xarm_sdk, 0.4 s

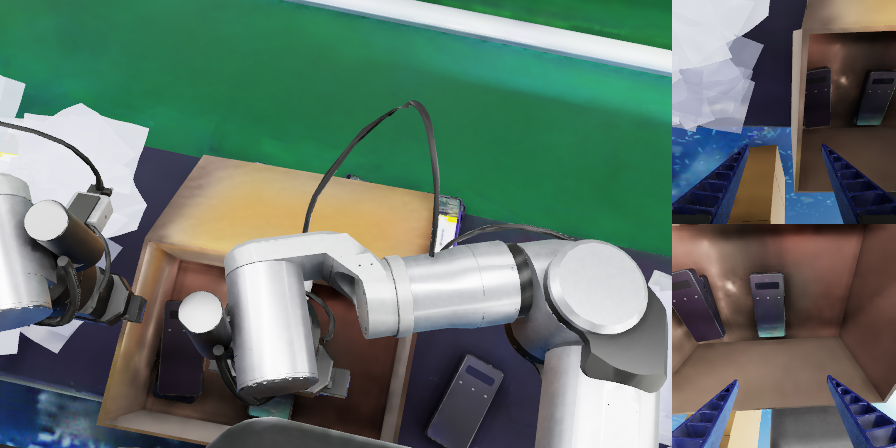R 141 47 215, -17 0 -98, 2 -100 0, 89. L 180 282 227, -7 0 -100, 2 -100 0, 76. Camera 191 -9 1042, 18 4 -98, 21 -98 0
right.set_servo_cartesian([140.5, 47.2, 215.3, -179.8, 10.0, 1.0])
right.set_gripper_position(734)
left.set_servo_cartesian([180.0, 282.5, 227.1, -179.9, 4.2, 1.3])
left.set_gripper_position(623)

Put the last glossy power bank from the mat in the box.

right.set_servo_cartesian([146.3, -18.4, 214.4, -179.9, 10.1, 0.9])
right.set_gripper_position(743)
left.set_servo_cartesian([180.0, 282.4, 227.0, -179.9, 4.2, 1.3])
left.set_gripper_position(625)
